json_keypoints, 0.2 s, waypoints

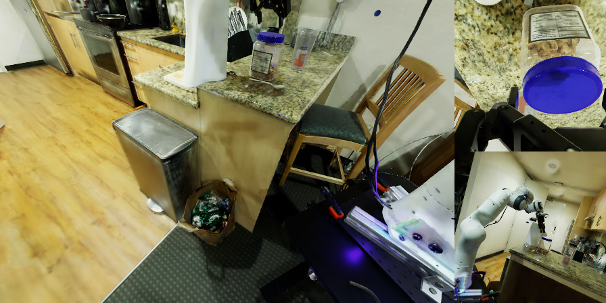R 705 97 210, 20 -44 -87, 91 41 0, 88. Camera 22 617 310, 65 -36 -67, -43 -90 7
{"arm": {"points": [680.7, 150.2, 314.7, 655.9, 75.1, 209.7, 753.9, 119.5, 209.9]}}

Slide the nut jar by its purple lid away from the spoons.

{"arm": {"points": [687.6, 152.2, 317.1, 661.1, 76.4, 213.0, 760.3, 118.1, 212.9]}}
